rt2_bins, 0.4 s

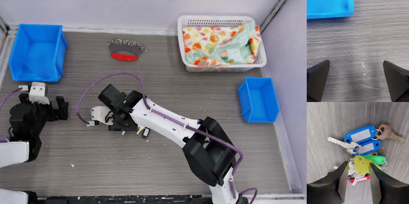R 298 4 35, 17 16 -97, 98 4 18, 34. L 371 296 39, 92 -9 -39, -8 -100 3, 89. Camera 12 -16 849, 41 -7 -91, -1 -100 7

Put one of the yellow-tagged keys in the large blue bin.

0 127 127 121 125 130 128 158 128 128 128 128 128 128 0
